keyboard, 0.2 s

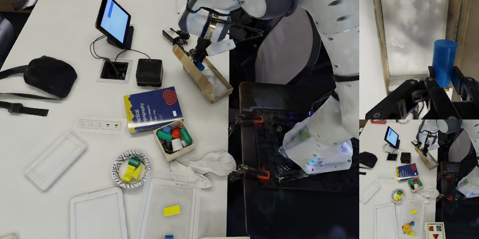R 102 831 767, -19 98 -1, -84 -16 -52, 28. Camera 933, 2 88 48, 100 -2 0

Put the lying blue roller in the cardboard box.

> f11 w1 x28
